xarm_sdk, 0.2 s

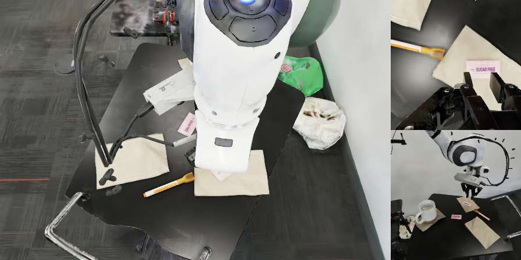R 649 14 88, -2 -1 -100, -58 81 0, 30. Camera 831 -27 557, -46 0 -89, 1 100 -1
arm.set_servo_cartesian([648.9, 14.0, 87.8, 179.8, -1.1, -144.5])
arm.set_gripper_position(289)

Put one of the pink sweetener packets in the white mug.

arm.set_servo_cartesian([658.8, 15.4, 80.5, 179.8, -0.3, -144.2])
